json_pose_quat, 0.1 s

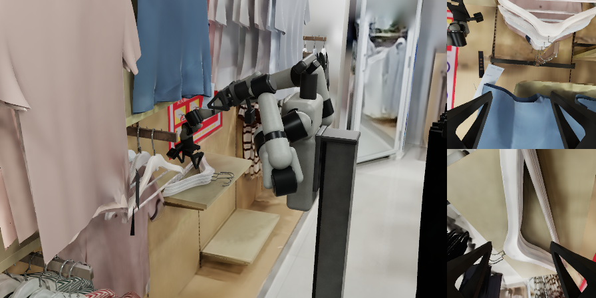R 537 -137 119, -1 -15 -99, 94 -33 4, 89. L 246 222 521, 90 -2 -43, -1 100 -8, 89. Camera -392 1670 929, 37 -87 -34, -92 -39 0
{"right": {"position": [0.537, -0.137, 0.119], "rotation": [0.058, 0.813, 0.577, -0.047], "gripper": 0.089}, "left": {"position": [0.246, 0.222, 0.521], "rotation": [0.533, -0.025, 0.845, -0.029], "gripper": 0.089}}

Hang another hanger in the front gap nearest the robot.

{"right": {"position": [0.537, -0.131, 0.119], "rotation": [0.058, 0.809, 0.583, -0.044], "gripper": 0.090}}
